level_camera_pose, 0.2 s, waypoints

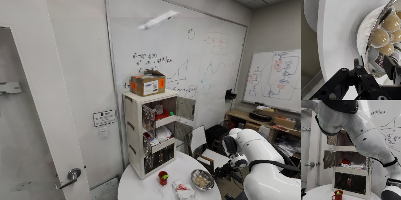R 569 1001 823, -65 75 13, -76 -65 -6, 37. Camera 1105, -1 31 95, 100 2 0
R642750456435575513424435494037

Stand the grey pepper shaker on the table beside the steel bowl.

R638744454440577521421445474040
